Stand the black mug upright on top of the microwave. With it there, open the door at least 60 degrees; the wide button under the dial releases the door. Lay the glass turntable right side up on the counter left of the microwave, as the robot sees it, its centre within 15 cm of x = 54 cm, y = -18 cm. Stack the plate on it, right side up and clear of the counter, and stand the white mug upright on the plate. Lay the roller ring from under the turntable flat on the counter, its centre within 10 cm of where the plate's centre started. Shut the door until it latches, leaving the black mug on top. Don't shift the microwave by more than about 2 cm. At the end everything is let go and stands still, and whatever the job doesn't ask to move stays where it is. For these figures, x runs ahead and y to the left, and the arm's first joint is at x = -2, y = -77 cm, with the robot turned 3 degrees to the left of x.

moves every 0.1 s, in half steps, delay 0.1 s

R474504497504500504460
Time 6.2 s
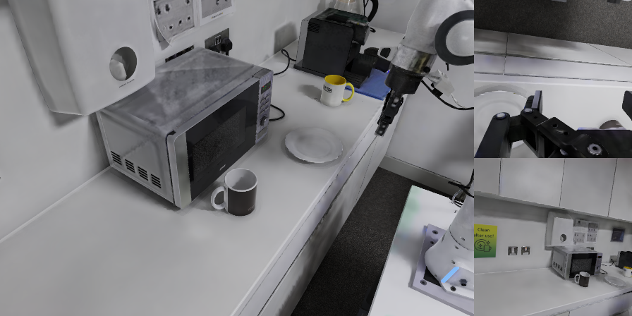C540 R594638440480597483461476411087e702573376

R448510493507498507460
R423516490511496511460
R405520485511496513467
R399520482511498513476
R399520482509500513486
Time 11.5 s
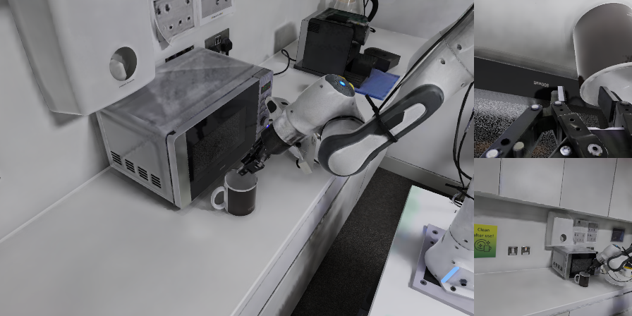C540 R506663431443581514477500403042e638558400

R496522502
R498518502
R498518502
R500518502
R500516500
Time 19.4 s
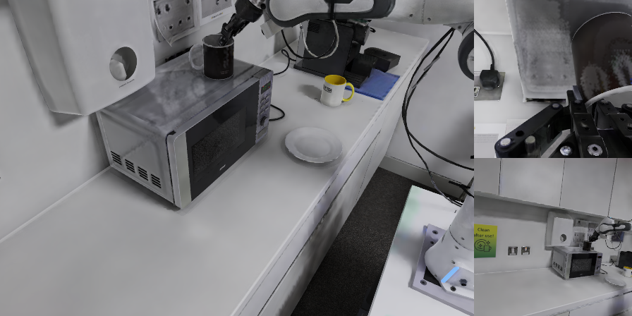C540 R491605500449581529449498414010e624565417

R504508517
R505508515
R505508513
R505508513
R503508510
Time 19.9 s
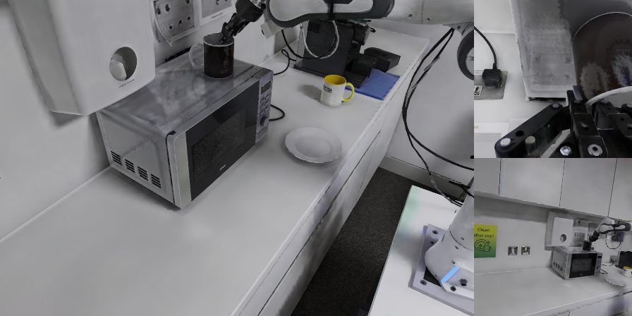C540 R491605501449581530448499414010e624565417

R503508506
R502508504
R502508504
R502508502
R502508502500502498526
R502508502500502498526
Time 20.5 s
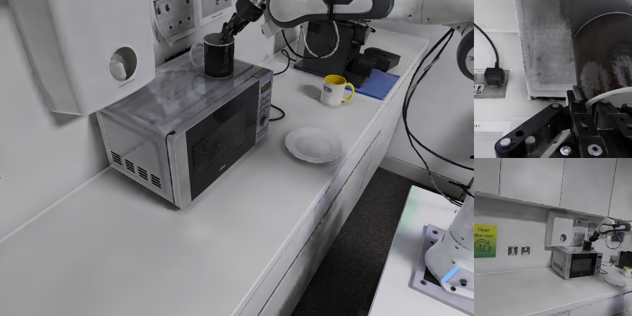C540 R491605502449581531448500414010e623566417

R502508502500502498525
R500500498498502500517
R507476491498500502508
R514454485
R526430477
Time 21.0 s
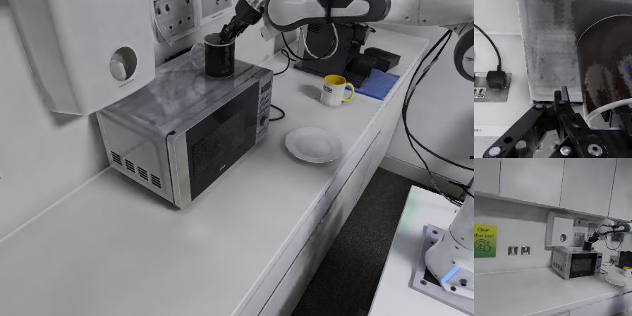C540 R492607504450581531448501415036e624565417

R539412468
R561424452494502495500
R578442441493502493500
R591470435493504491500
R599492432491504489500
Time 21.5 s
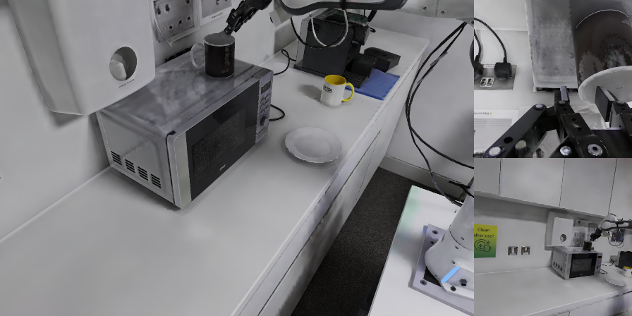C540 R497596500450581532447500415036e629563414

R605514430491504487500
R606524428491504489500
R603538432491504489500
R603546436491504489500
R596556443491504489500
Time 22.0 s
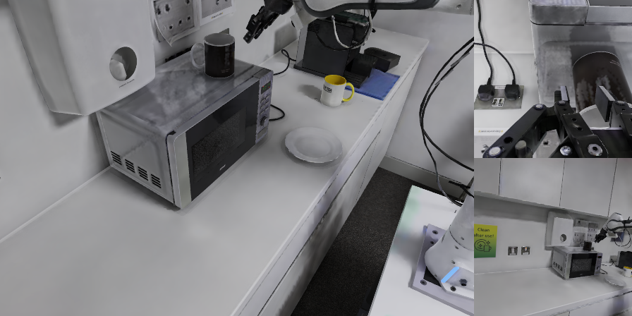C540 R512599492456584530444500417036e640558407

R589562451491504491500
R581568458493502491500
R574570463495502493500
R566572466496502496500
R559572470
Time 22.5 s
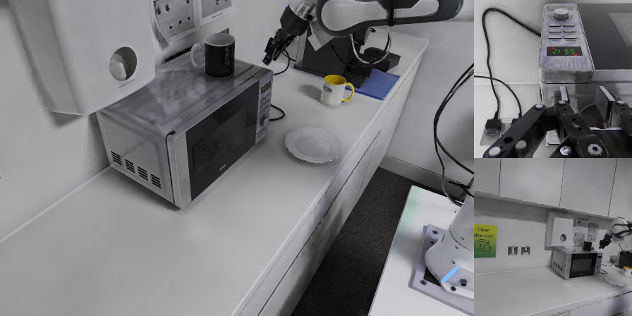C540 R525613487463589527442500418036e648556402

R553574473498504500500
R549574477
R542576480
R536578483
R527578487504502504500
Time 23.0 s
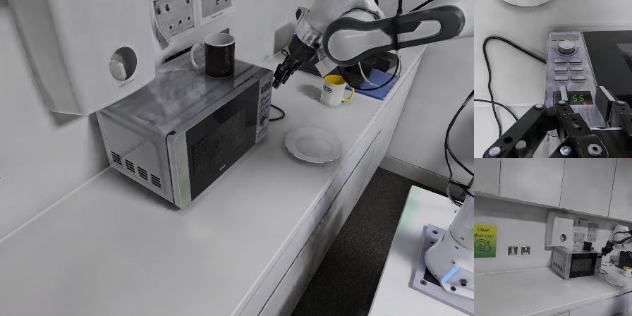C540 R532630485465590526441500419036e652556401

R521578490505502507500
R515578493505502509500
R508582497505500509500
R502584502505500509500
R497586506505500509500
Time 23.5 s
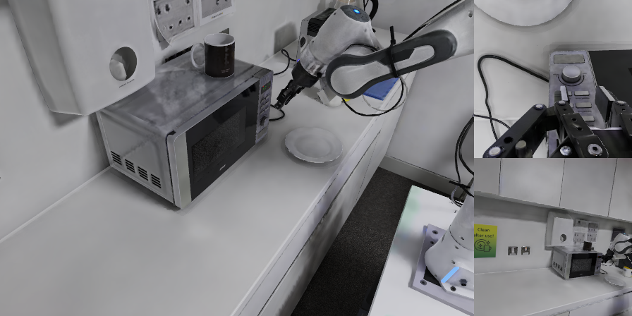C540 R535647484462588528441500420036e650556401

R493586507505500509500
R493586509505500507500
R491586509505500509500
R489580511507500511500
R491556511505500509500
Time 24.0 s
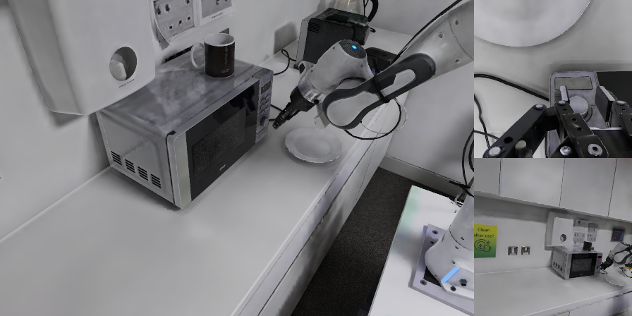C540 R535664484458585531441500420036e643557406

R487546511507500513500
R485534513511500515500
R483530510513498515500
R483530506511498513500
R487524507509498511500
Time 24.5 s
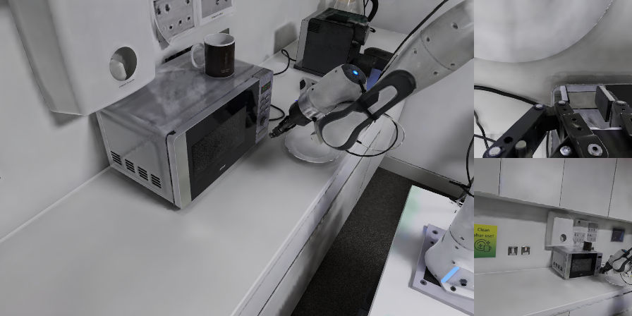C540 R533674486452580536440500420036e634560412

R489516511509500511500
R489510511509500511500
R489508509509500511500
R489510509509498511500
R489510509509500511500
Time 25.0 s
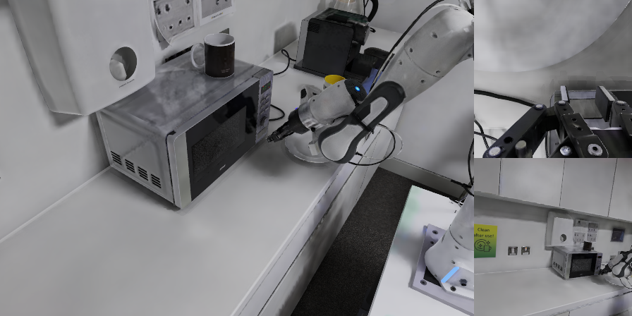C540 R531679487447574540440500420036e629563416

R491508509507500509500
R493502505503500506500
R496496504
R496490504
R496488504
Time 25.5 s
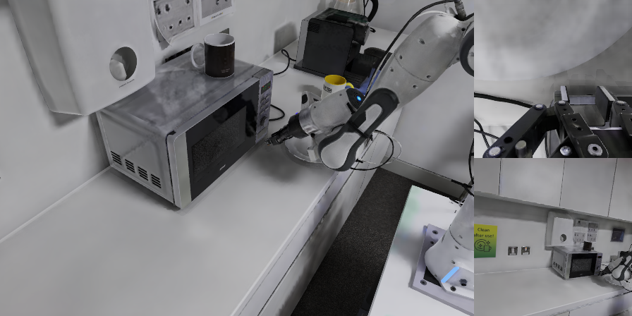C540 R530681488444571542440500420036e626565419

R496490504
R496490504
R496492504
R498492502
R498494502
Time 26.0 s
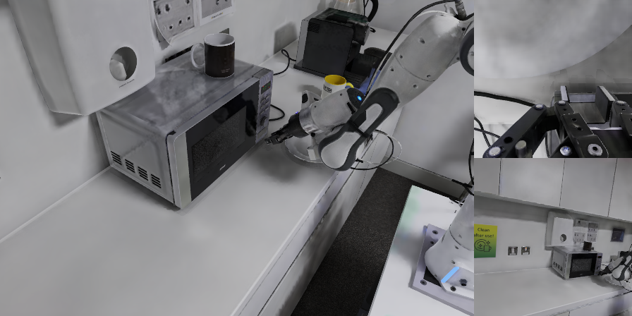C540 R530680488443571542440500420036e626565419

R498496500
hold
hold
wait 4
R496500504500500498464
R489500507500500498464
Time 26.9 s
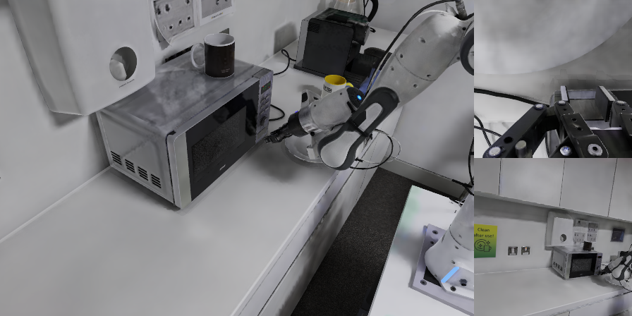C540 R530680489443570542440500420035e626565419

R483500512500500498466
R479504514500500498476
R476508516498500498486
R474512518498500496495
R472516519
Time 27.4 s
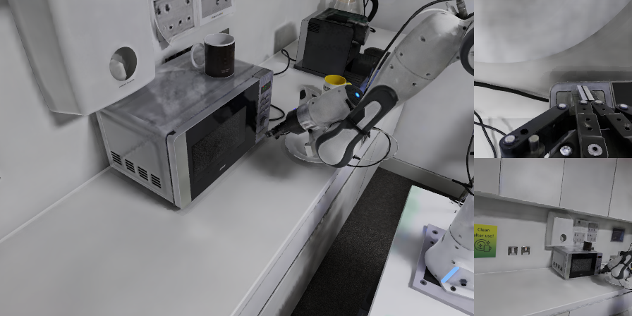C540 R527677490442570543440500420000e626565419

R472518519
R470518521
R470520521
R472516519
R470514521
